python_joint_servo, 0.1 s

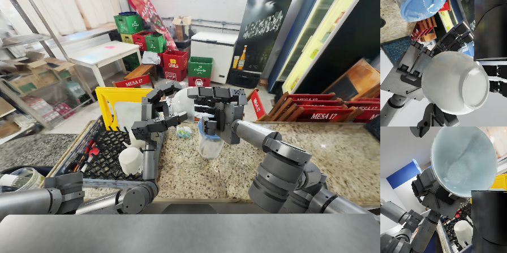R joints 151 -109 20 102 -1 -106 -20, 384 -6 467, -6 98 18, -26 -19 95, 162, tips -101 3 163, -213 -171 120, -193 -198 120, -51 -80 42, -35 -101 42. L joints -116 -100 -18 85 96 -74 3, 384 31 459, 5 -98 17, 99 3 -16, 83, tips -105 34 154, -151 135 142, -128 155 144, -47 84 40, -28 103 41. Torso joints 60. Base. Camera 35 1 744, 68 -1 -73, 0 -100 1
right.servo_j([2.629, -1.896, 0.346, 1.779, -0.015, -1.847, -0.351])
right.gripper.move(0.162)
right.move_thumb(-0.101, 0.003, 0.163)
right.move_index(-0.213, -0.171, 0.120)
right.move_middle(-0.193, -0.198, 0.120)
right.move_ring(-0.051, -0.080, 0.042)
right.move_little(-0.035, -0.101, 0.042)
left.servo_j([-2.028, -1.738, -0.307, 1.490, 1.674, -1.300, 0.057])
left.gripper.move(0.083)
left.move_thumb(-0.105, 0.034, 0.154)
left.move_index(-0.151, 0.135, 0.142)
left.move_middle(-0.128, 0.155, 0.144)
left.move_ring(-0.047, 0.084, 0.040)
left.move_little(-0.028, 0.103, 0.041)
torso.move(0.060)
base.move(0.000, 0.000, 0.000)

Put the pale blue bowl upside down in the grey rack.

right.servo_j([2.639, -1.877, 0.364, 1.818, -0.012, -1.866, -0.372])
left.servo_j([-2.031, -1.695, -0.312, 1.573, 1.643, -1.286, 0.102])
left.gripper.move(0.074)
left.move_middle(-0.128, 0.155, 0.145)
left.move_little(-0.029, 0.104, 0.040)
